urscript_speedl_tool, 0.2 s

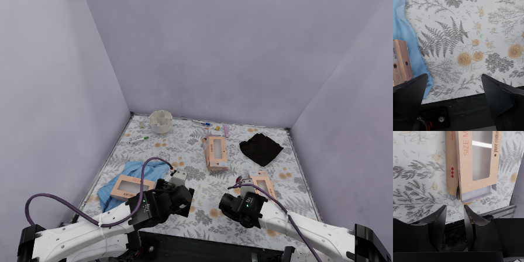R 270 709 171, 45 78 44, 87 -49 -4, 28. L -64 671 212, 19 77 61, 96 0 -29, 88. Camera 805, 2 75 66, 100 -3 0

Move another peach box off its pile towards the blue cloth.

speedl(in_tool([0.000, 0.000, 0.000, 0.00, 0.00, 0.00]), a=5) # right
rq_move(178) # right
speedl(in_tool([-0.002, -0.001, 0.002, 0.00, 0.01, 0.01]), a=5) # left
rq_move(15) # left
